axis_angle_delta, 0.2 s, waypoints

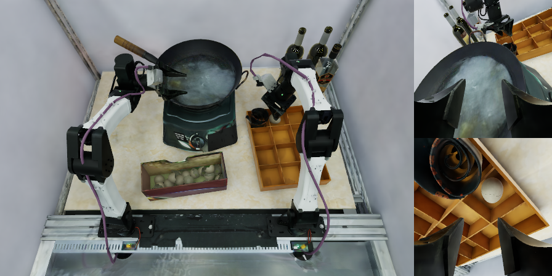R 427 -280 103, 11 22 -97, 76 -65 -6, 51. L 441 86 276, 6 -100 -2, -90 -5 -43, 58. Camera -154 -25 959, 48 3 -88, 0 -100 -4

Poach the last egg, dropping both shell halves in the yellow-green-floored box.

right position: -0.2 -0.1 -1.6; rotation: 0.37 0.85 0.37 4.2; gripper: 5.0
left position: 2.3 -1.1 1.1; rotation: -0.60 -0.80 0.02 2.2; gripper: 5.8
